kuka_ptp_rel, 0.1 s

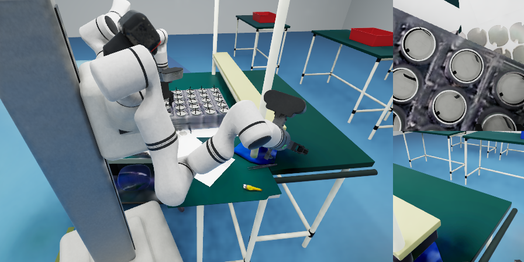R joints 12 115 -44 -115 -130 -93 147, 426 -314 204, 77 24 -58, 30 -95 0, 62. L joints -35 -48 134 119 98 71 -150, 225 297 97, 0 0 -100, -100 -10 0, 47. Camera -70 -654 629, 36 73 -58, 90 -44 0

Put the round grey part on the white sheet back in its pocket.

L: PTP_REL {A1 -0.01, A2 -0.31, A3 0.17, A4 -0.04, A5 0.38, A6 -0.04, A7 -0.17}
L: GRIP(36.9)
